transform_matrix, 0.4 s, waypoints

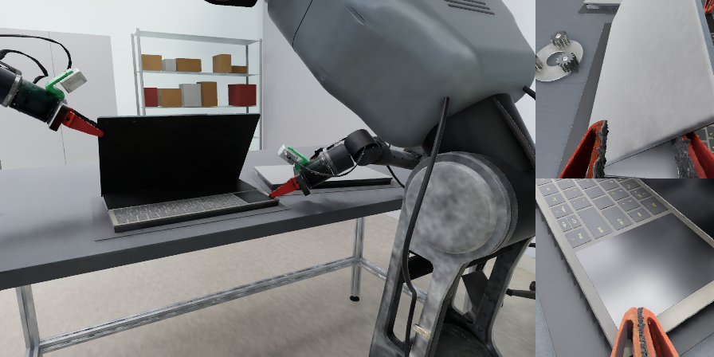R 177 44 27, 45 74 -49, 85 -52 0, 0. L 299 404 183, 16 -85 -50, -98 -7 -19, 34. Camera -509 451 254, 85 -48 -23, -49 -87 0
right matrix: 0.259 0.852 0.455 0.177 0.417 -0.523 0.743 0.044 0.871 -0.003 -0.491 0.027; gripper: 0.000
left matrix: -0.126 -0.980 0.155 0.299 -0.516 -0.069 -0.853 0.404 0.847 -0.187 -0.497 0.183; gripper: 0.034

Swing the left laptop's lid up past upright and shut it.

right matrix: 0.281 0.846 0.452 0.177 0.446 -0.533 0.720 0.036 0.850 0.000 -0.527 0.014
left matrix: -0.120 -0.981 0.153 0.325 -0.525 -0.068 -0.848 0.402 0.843 -0.182 -0.507 0.192; gripper: 0.032
